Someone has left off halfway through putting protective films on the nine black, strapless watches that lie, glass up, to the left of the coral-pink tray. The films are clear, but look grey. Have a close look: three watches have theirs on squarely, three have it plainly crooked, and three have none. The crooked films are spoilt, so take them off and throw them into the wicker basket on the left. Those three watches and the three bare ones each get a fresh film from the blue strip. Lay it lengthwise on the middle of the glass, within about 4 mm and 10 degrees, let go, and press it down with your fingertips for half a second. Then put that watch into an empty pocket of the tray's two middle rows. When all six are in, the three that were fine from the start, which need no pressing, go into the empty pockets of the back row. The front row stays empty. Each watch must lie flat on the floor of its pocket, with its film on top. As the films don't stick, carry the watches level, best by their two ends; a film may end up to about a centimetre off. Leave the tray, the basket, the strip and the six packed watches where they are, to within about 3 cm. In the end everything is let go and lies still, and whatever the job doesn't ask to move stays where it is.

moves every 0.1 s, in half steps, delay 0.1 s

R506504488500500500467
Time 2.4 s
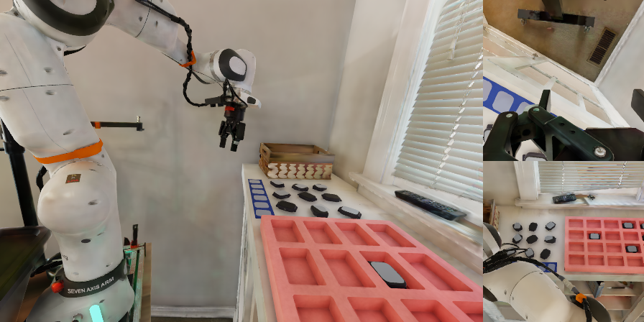C515 R488542425485598485449505586088e416465348

R515508476500500500467
R530516453502490498470
R544524431502482496480
R540522435502482496489
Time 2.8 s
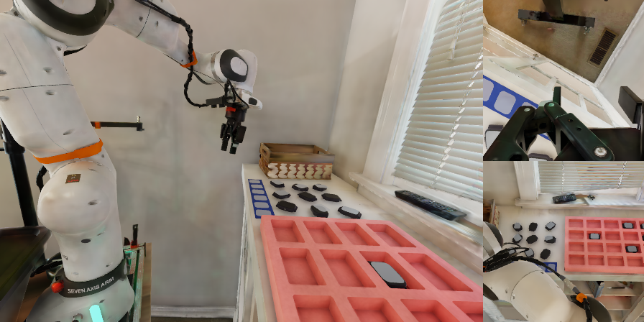C515 R491543422485598485446504584057e416465347

R540522427504478494500
R541522421504474492500
R545524411506470492500
R534518425504478492500
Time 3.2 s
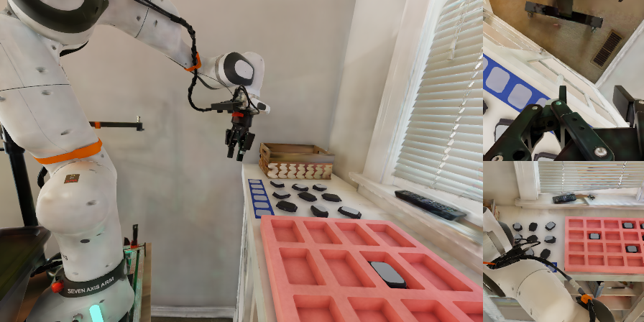C515 R498547412487598486437503578055e415465346

R534518423504476492500
R539520421504474492500
R543524413506470492500
R534518427504476492500
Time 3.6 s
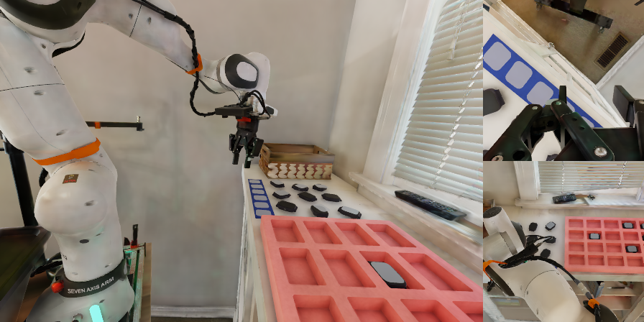C515 R504550403490599487429502570055e413466343

R534520425504476492500
R536520423504474492500
R543524415506470492500
R532518429504476494500
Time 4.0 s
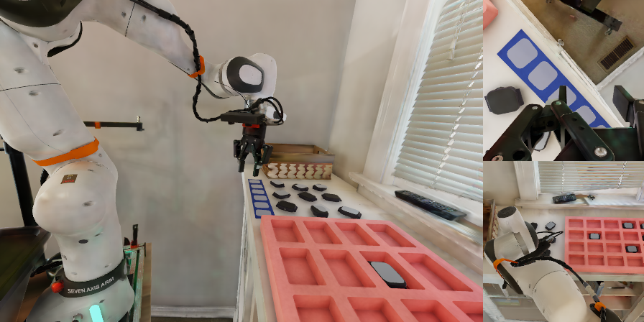C515 R510554393493599488421502561055e412466341

R534520427504476494500
R536522425504472494500
R543524417506470494500
R532520431504476494500
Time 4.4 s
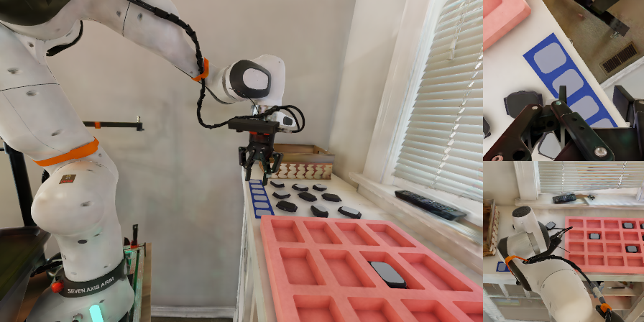C515 R516557383495599490414501551055e412466339

R526530443504474494500
R519536457504470494500
R515542462504470494500
R511534470504476496500
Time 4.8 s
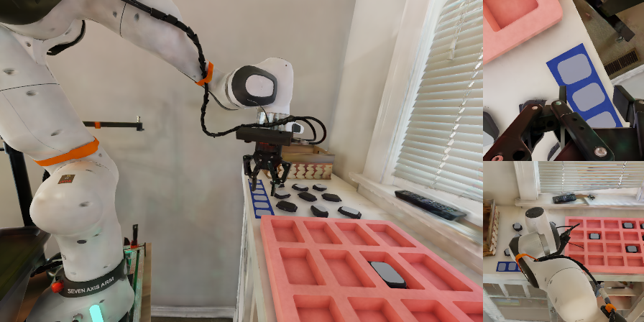C515 R520561377497600493409500542055e413466338

R507532476504476496500
R507528482504474496500
R506526488504474496500
R504524490504476496500
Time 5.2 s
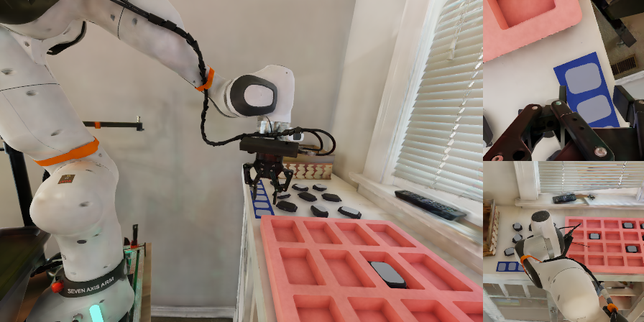C515 R521566374498600495405500531055e413466337

R504524494506472496500
R502524496508468498500
R502520498508468498500
R500518500508472498500
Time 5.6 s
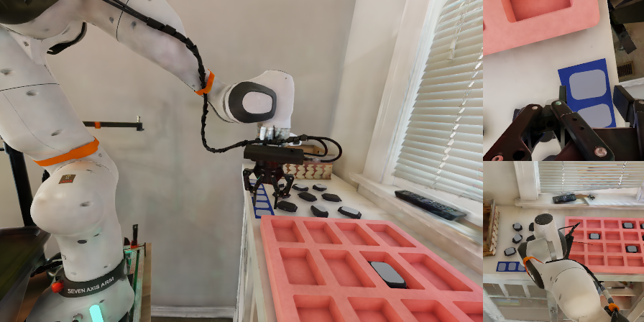C515 R521569373499600496401500517055e413466337

R500514504508476498500
R500510506506484498500
R500506506506490498500
R500504506506494500500
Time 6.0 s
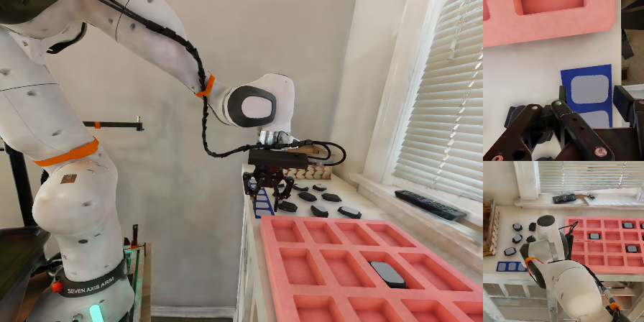C515 R521571373500600497400500508055e414466336

R500502506506496500500
R500502506506496500500
R500502506
R500502504
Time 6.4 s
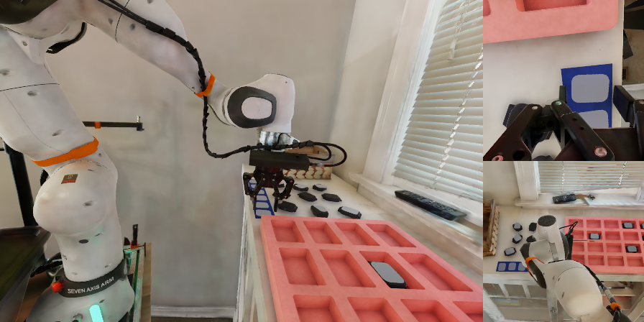C515 R521571373500600499400500506055e414466336

hold
hold
hold
hold
